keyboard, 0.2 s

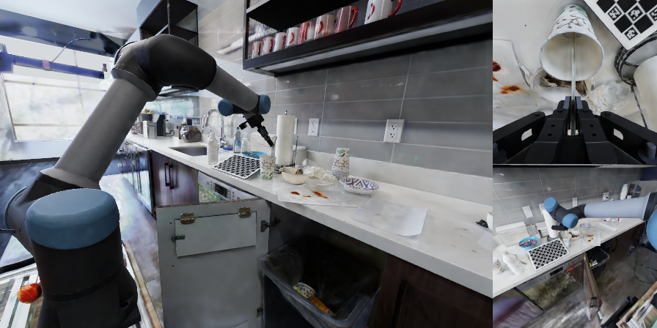R 123 109 991, 59 81 -6, 10 0 100, 5. Camera 294, 1 22 98, 100 -3 0

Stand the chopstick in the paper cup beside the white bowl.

> z21
